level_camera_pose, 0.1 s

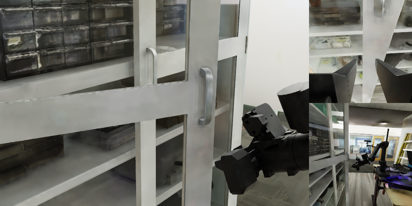R 129 304 632, -68 40 62, 68 0 74, 29. Camera 398, 0 29 96, 100 0 0
R532576408432540562568500574029

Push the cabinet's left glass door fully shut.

R531576411432539562567500574000
